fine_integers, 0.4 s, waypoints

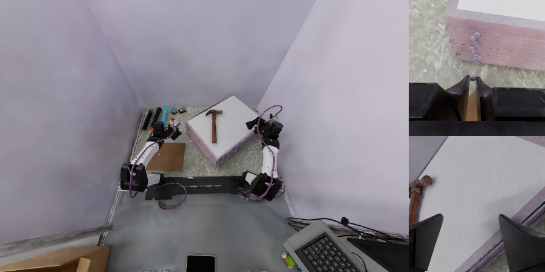R 341 -351 252, 93 15 -33, -4 -85 -52, 87. L 339 171 162, 61 -67 -43, -73 -68 2, 10. Camera -170 18 977, 51 -3 -86, -2 -100 3
34150,-35073,25203,-22121,4692,-15018,8660,33893,17057,16183,21491,-9153,13461,1003

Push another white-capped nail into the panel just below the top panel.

34158,-35073,25228,-22117,4680,-15026,8660,36227,13083,18193,20113,-9991,13883,296
